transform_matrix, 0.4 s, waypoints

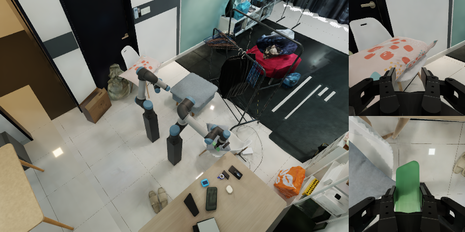R 215 -702 780, -10 14 -98, -99 -2 10, 35. L 388 633 700, 46 85 -25, 85 -50 -17, 43. Camera -817 -1176 2728, 39 45 -80, 75 -66 0
right matrix: 0.001 -0.995 -0.104 0.215 -0.990 -0.015 0.139 -0.702 -0.140 0.103 -0.985 0.780; gripper: 0.035
left matrix: 0.267 0.848 0.458 0.388 0.132 -0.503 0.854 0.633 0.955 -0.168 -0.247 0.700; gripper: 0.043

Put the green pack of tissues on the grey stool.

right matrix: 0.304 -0.939 -0.161 0.283 -0.913 -0.336 0.231 -0.569 -0.271 0.077 -0.960 0.748; gripper: 0.000
left matrix: 0.267 0.848 0.459 0.389 0.132 -0.504 0.854 0.633 0.955 -0.167 -0.247 0.700
